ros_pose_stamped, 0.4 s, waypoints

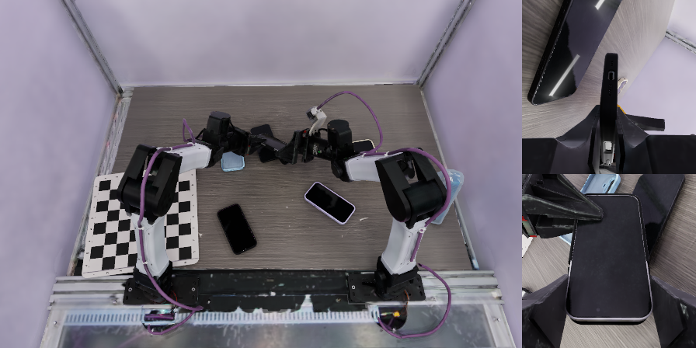R 404 -53 85, 53 79 -32, 59 -61 -53, 75. L 446 29 75, 57 -58 -58, 56 -23 79, 11. Camera -162 16 953, 48 1 -87, -1 -100 -2
right_pose: {position: {x: 0.4036, y: -0.0531, z: 0.0847}, orientation: {x: -0.797, y: -0.157, z: -0.412, w: 0.413}}
right_gripper: {position: 0.0746}
left_pose: {position: {x: 0.4465, y: 0.0287, z: 0.0751}, orientation: {x: 0.776, y: 0.433, z: 0.120, w: 0.444}}
left_gripper: {position: 0.0112}

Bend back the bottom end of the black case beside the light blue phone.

right_pose: {position: {x: 0.3966, y: -0.0413, z: 0.0710}, orientation: {x: -0.780, y: -0.146, z: -0.452, w: 0.408}}
right_gripper: {position: 0.0582}
left_pose: {position: {x: 0.4527, y: 0.0268, z: 0.0915}, orientation: {x: 0.721, y: 0.490, z: 0.090, w: 0.481}}
left_gripper: {position: 0.0000}
